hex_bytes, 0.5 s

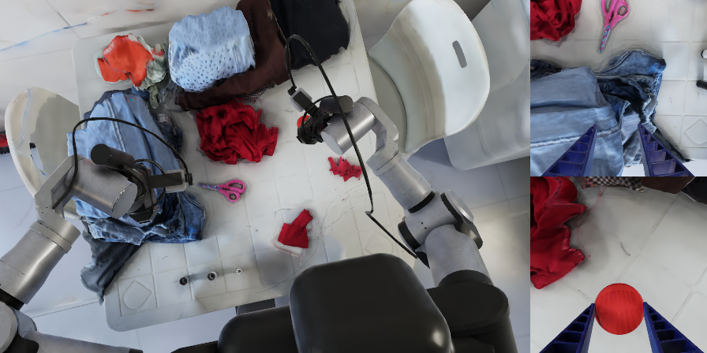R 108 1175 322, -31 90 30, 69 0 72, 49. L -252 1026 108, 17 99 4, 21 0 -98, 44. Camera 1248, 0 99 15, 100 0 0

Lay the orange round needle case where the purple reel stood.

7D34F47F78A9806677A7B800800800800800800934
